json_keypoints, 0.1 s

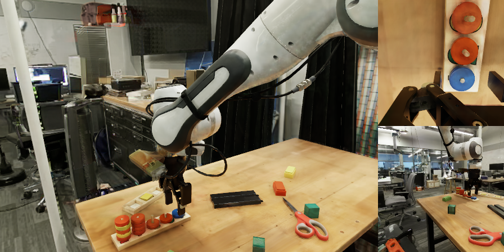R 619 42 42, -1 0 -100, 99 -17 -1, 60. Camera 123 459 447, 70 -67 -25, -70 -71 -2
{"arm": {"points": [620.5, 41.7, 162.1, 579.5, 48.8, 42.7, 658.1, 35.4, 41.5]}}

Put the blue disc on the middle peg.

{"arm": {"points": [616.2, 33.9, 154.2, 576.6, 40.5, 34.3, 655.1, 26.9, 34.1]}}
